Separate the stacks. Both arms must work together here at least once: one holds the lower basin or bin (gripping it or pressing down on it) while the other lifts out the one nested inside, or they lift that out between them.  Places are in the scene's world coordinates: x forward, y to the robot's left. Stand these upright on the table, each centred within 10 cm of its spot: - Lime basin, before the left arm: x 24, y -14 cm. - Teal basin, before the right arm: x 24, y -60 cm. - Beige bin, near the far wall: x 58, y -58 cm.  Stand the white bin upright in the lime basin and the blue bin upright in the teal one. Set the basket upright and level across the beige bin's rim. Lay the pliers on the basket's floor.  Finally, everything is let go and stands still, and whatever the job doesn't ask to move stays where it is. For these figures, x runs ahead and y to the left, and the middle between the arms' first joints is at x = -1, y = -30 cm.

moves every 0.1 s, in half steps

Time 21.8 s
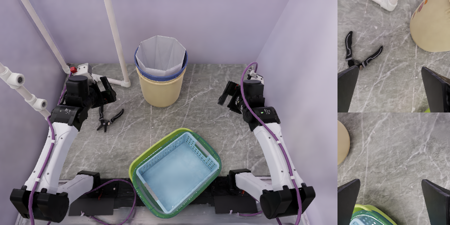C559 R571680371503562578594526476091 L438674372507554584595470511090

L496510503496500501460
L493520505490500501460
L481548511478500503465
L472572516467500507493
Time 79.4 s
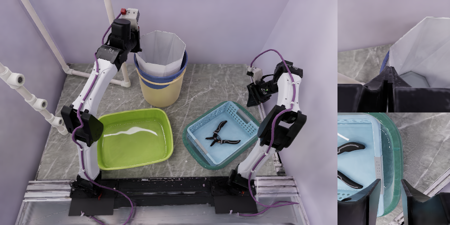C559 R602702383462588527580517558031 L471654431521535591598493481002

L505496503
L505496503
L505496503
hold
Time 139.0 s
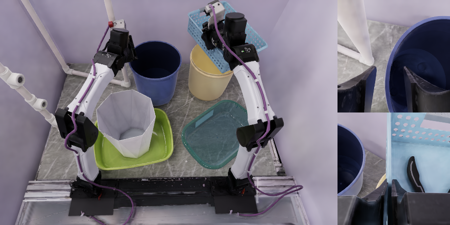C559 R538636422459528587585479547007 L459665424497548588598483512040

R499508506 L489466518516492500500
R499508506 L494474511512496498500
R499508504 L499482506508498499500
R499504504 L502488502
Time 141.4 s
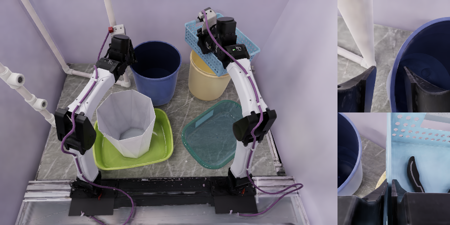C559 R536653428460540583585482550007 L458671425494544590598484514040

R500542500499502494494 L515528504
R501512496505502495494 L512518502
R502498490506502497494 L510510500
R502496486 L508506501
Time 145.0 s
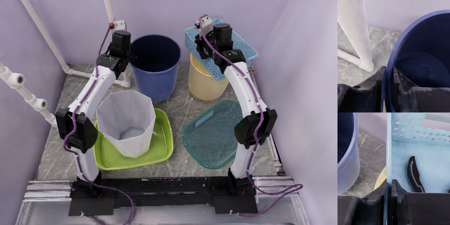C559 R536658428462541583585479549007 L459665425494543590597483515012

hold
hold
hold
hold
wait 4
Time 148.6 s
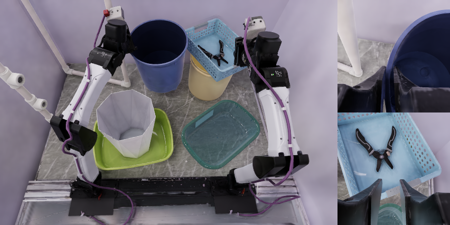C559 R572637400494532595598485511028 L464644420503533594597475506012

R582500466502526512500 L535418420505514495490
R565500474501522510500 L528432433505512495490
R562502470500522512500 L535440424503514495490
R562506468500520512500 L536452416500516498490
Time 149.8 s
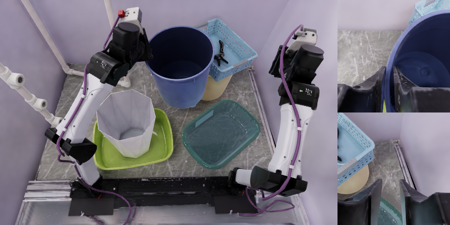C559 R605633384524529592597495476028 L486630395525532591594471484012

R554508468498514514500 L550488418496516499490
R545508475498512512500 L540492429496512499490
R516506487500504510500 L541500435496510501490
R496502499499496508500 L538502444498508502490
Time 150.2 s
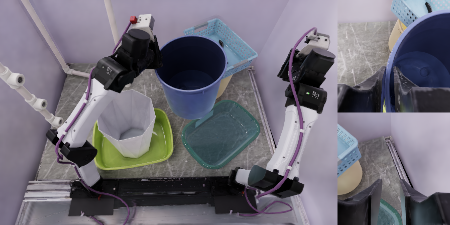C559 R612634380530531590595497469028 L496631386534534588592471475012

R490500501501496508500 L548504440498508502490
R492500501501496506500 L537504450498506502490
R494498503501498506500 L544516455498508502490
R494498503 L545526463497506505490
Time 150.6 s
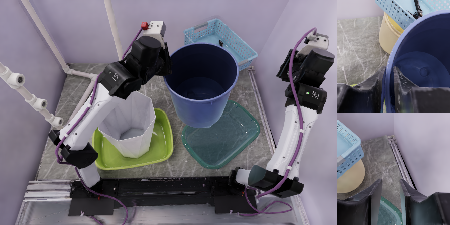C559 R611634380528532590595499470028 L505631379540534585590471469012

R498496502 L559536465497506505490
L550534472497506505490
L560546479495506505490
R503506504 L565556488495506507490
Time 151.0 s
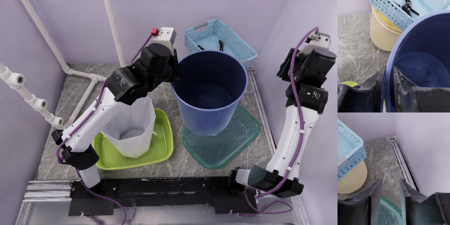C559 R610633380528531591596501471028 L512632373545534583589471464012

R503508504 L579564488495506509490
R503506504 L567558490495506509490
R503506504 L569560490495506509490
R502504502 L564556493497506509490
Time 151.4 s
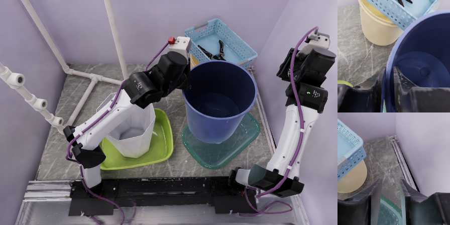C559 R610634380527532591596501471028 L523640371547539579588474460012

L572554491501508506490
L559542489501506504490
L561548491503508508490
L562556495502508512490
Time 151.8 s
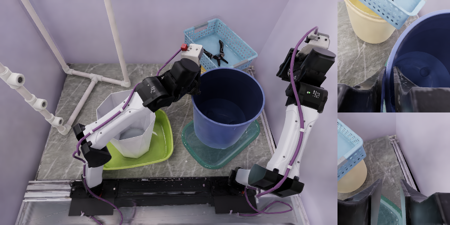C559 R610634380527532591596501471028 L532645369551539577586474456012

L560560497502508514490
L554576498502510516490
L542578496504510516490
L524548498507506509490
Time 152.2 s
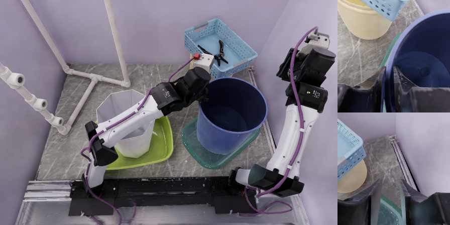C559 R610634380527532591596501471028 L540657369551544574586479453012

L512550496507504505490
L505542495506504501490
L501544494506502501490
L493518491506502499490
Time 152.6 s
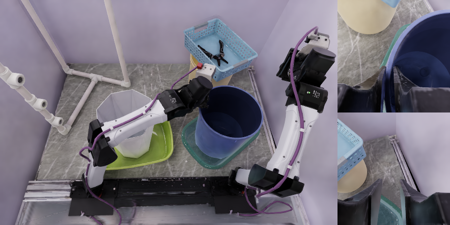C559 R610634380527532591596501471028 L542669370549547573586482453012

L490494489509502495490
L490480489511502492490
L488482488509502493490
L488486488509502495490
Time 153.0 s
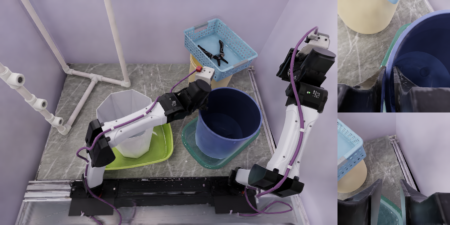C559 R610634380527532591596501471028 L542671370551545574586481453012

L488494488508502497490
L488498488506502499490
L488498488506502499490
L486500488
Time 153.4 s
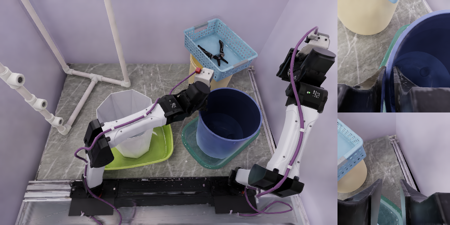C559 R610634380527532591596501471028 L543673370551543574586480452012

L486498486
L484496486
L484496486505502505490
L484496486503502506490
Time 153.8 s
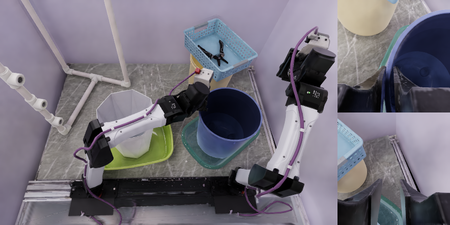C559 R610634380527532591596501471028 L543673370552543574585480452012

L484496486503502506490
L484498488
L487498492
L491498495
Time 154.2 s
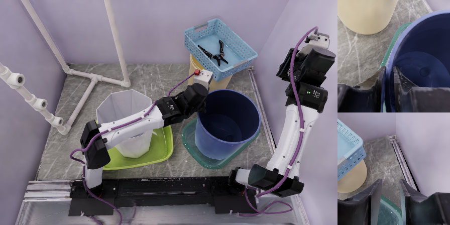C559 R610634380527532591596501471028 L542672369552543574585482451012

L496498501
L496500501
hold
hold
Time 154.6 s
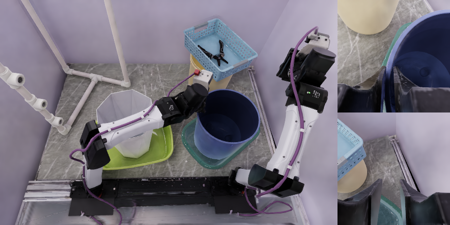C559 R610634380527532591596501471028 L541672369552543574585482451012

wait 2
L500500500500500500529
L500500500500500498529
L500500500500500500526
L500510502
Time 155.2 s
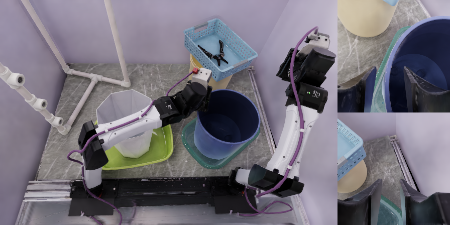C559 R610634380527532591596501471028 L541669368553540575585480451040

L502524502499500506500
L502528502497500507500
L503528504497500507500
L501516504497500507500
L499504504497500507500
L493472507497500507500
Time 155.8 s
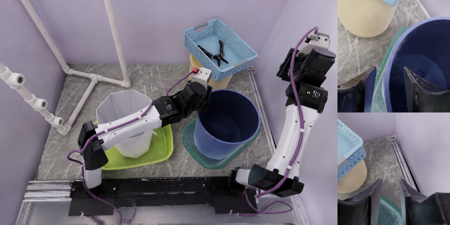C559 R610634380527532591596501471028 L541668368553540575585480451040

L488440512499500506500
L468414505499500506500
L449410496497500509500
L425438485494500513500
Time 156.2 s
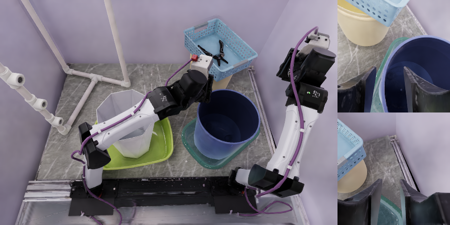C559 R610634380527532591596501471028 L539651368554536576584477451040

L411462475492502515500
L421488473490502518500
L431484472494504513500
L455492480496504511500
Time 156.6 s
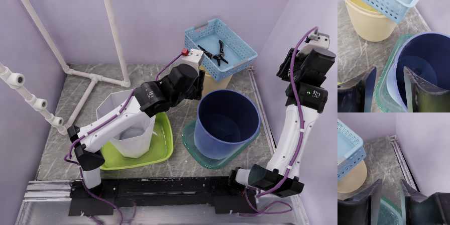C559 R610634380527532591596501471028 L529645365552539576585479453040

L472504490495504509500
L481512495497504509500
L486510498497504509500
L486508498497504507500
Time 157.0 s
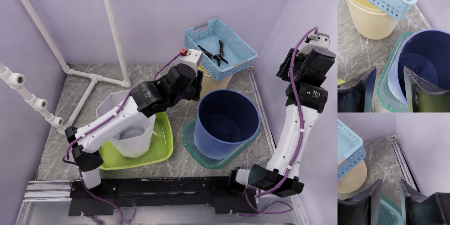C559 R610634380527532591596501471028 L528646365552540575585480452040

L486508498497504507500
L488506498499504504500
L491502497
L495500497
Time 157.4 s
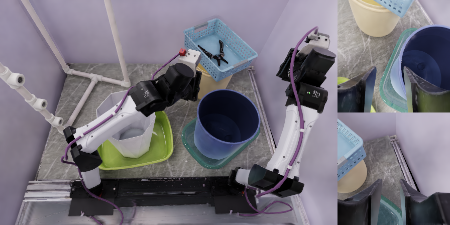C559 R610634380527532591596501471028 L527646365552542574585481451040

L498498498
hold
L502504502
hold
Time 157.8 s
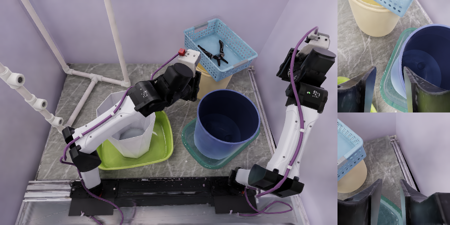C559 R610634380527532591596501471028 L526646364552542574585482451040

hold
hold
hold
hold
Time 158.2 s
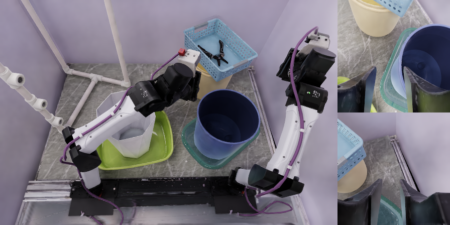C559 R610634380527532591596501471028 L526646364552542574585482451040

hold
hold
hold
hold
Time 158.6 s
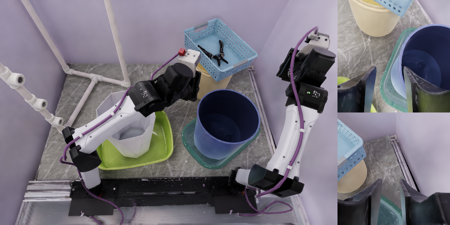C559 R610634380527532591596501471028 L526646364552542574585482451040

hold
hold
hold
hold
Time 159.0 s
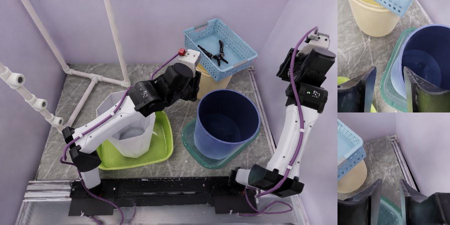C559 R610634380527532591596501471028 L526646364552542574585482451040

done
